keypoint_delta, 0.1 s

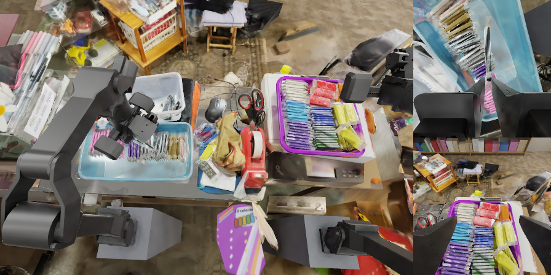R 393 432 327, 2 65 76, 100 0 -3, 86. L -201 593 251, -5 100 -3, -44 -5 -90, 6. Camera 790, 2 92 38, 100 -2 0

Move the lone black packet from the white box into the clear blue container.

L495523453521501513504498507
